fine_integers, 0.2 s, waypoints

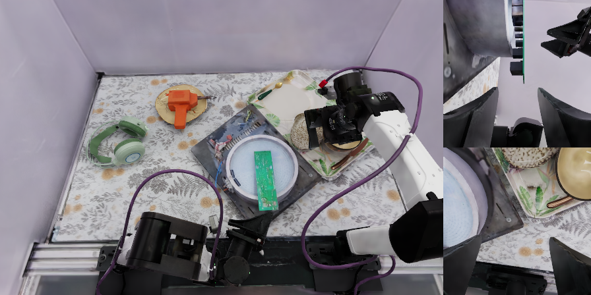R 286 -260 180, 40 7 -91, 15 -99 0, 84. L 91 -83 96, 91 -41 -4, 6 3 100, 48. Camera -127 25 847, 51 2 -86, 0 -100 -2
28611,-26041,18039,-30288,-2306,-6476,8403,9088,-8328,9590,13851,9533,8366,4802

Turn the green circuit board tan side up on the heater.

28610,-26037,18039,-30287,-2308,-6475,8440,10739,-8507,9521,13810,9642,8265,4828
